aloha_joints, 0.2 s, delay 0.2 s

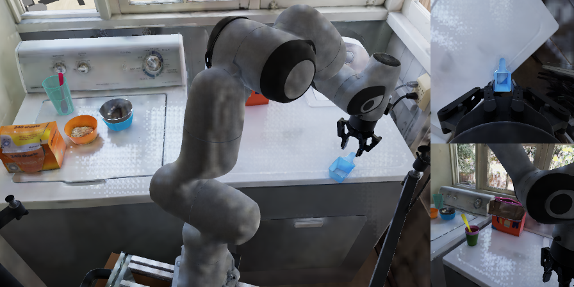R joints -16 14 -24 -124 8 137 -62, 432 -359 121, 0 0 -100, -47 -88 0, 40. Camera -413 -142 959, 66 18 -73, 25 -97 -1
[-0.274, 0.249, -0.424, -2.163, 0.143, 2.384, -1.087, 0.47]

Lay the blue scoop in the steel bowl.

[-0.317, 0.431, -0.374, -2.022, 0.235, 2.410, -1.121, 0.47]
